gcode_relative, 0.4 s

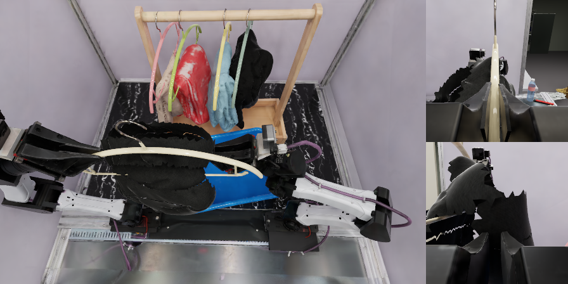R 61 12 490, -2 78 62, 100 1 3, 10. L -2 216 588, -1 -90 45, -100 2 0, 11. Camera -194 -18 972, 50 3 -87, 3 -100 -1

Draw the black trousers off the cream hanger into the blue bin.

T1 G91 G1 X6.8 Y-2.1 Z5.8 A0.2 B1.0 C-0.8 S0.0
T2 G91 G1 X-1.1 Y0.5 Z-7.4 A0.0 B-0.1 C-1.0 S0.0
